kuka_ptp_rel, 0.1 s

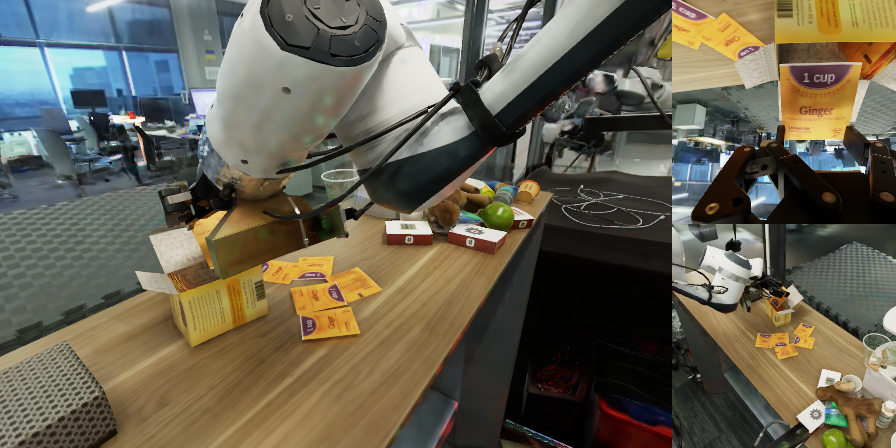R joints 33 32 -25 -98 -76 168 100, 790 162 149, 79 -19 -59, 24 97 1, 58. Camera 383 391 313, 59 -71 -38, -78 -63 -3

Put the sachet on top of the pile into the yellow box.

PTP_REL {A1 0.05, A2 0.01, A3 -0.06, A4 -0.04, A5 -0.04, A6 0.03, A7 0.06}
GRIP(18.7)
